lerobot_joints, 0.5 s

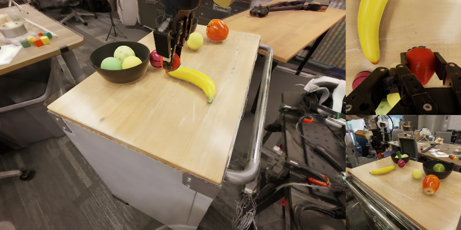R joints 7 3 5 -126 -1 136 14, 553 118 99, 11 1 -99, 3 100 1, 40. Camera 407 443 300, 27 -62 -73, -91 -40 0
{"j1.pos": 7.5, "j2.pos": 3.4, "j3.pos": 4.6, "j4.pos": -126.2, "j5.pos": -1.0, "j6.pos": 136.3, "j7.pos": 14.1, "grip.pos": 46}

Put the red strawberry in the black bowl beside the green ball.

{"j1.pos": 6.2, "j2.pos": 16.2, "j3.pos": 3.7, "j4.pos": -106.8, "j5.pos": -1.1, "j6.pos": 128.2, "j7.pos": 10.1, "grip.pos": 0}
